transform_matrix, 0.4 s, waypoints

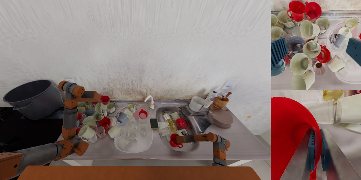R 380 -351 141, 34 19 -92, 15 -98 -14, 6. L 527 319 434, 50 0 -87, -1 -100 0, 88. Base. Camera 56 1 925, 77 1 -63, 1 -100 -1
right matrix: 0.927 0.150 0.344 0.380 0.089 -0.978 0.187 -0.351 0.364 -0.143 -0.920 0.141; gripper: 0.006
left matrix: 0.866 -0.006 0.499 0.527 -0.006 -1.000 -0.002 0.319 0.499 -0.002 -0.866 0.434; gripper: 0.088
base: 0.000 0.000 0.000

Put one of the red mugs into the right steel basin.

right matrix: 0.927 0.148 0.344 0.380 0.087 -0.978 0.187 -0.351 0.364 -0.143 -0.920 0.118; gripper: 0.000
left matrix: 0.867 -0.006 0.498 0.527 -0.007 -1.000 -0.001 0.319 0.498 -0.002 -0.867 0.434
